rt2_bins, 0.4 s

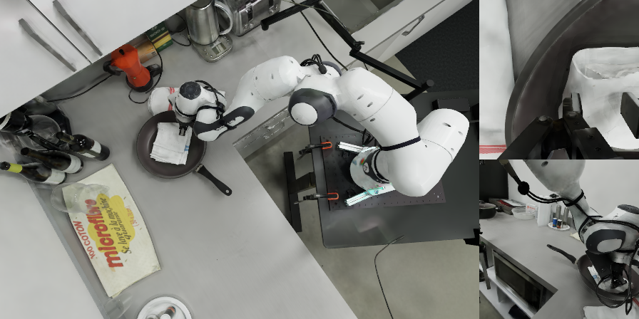R 726 -268 283, 27 7 -96, 19 97 12, 41. Camera 500 114 1448, -1 -19 -98, -100 7 0

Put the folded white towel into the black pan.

0 125 127 139 128 128 128 139
